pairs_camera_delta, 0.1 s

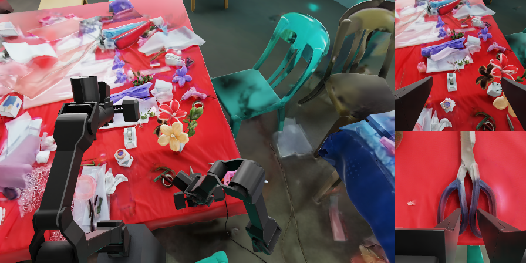R 3 272 972, -4 33 94, 98 -17 10, 17. L -259 -75 743, -1 -27 96, 100 -4 0, 85. Camera 975, -1 -56 -83

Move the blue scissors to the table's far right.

R: position x=+0 y=-5 z=-8 rotation rx=+0.1 ry=-0.1 rz=+0.1 grip=-17 | L: position x=+0 y=+0 z=+0 grip=+1
